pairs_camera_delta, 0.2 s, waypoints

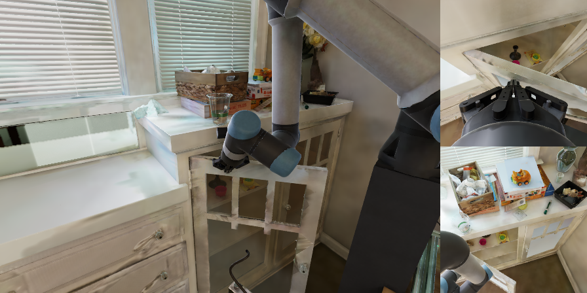R 28 80 801, -11 47 87, 98 -7 17, 1. Camera 637, 0 -93 -38

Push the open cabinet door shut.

position x=+5 y=-5 z=+13 rotation rx=+0.0 ry=-1.8 rz=-0.7 grip=-1
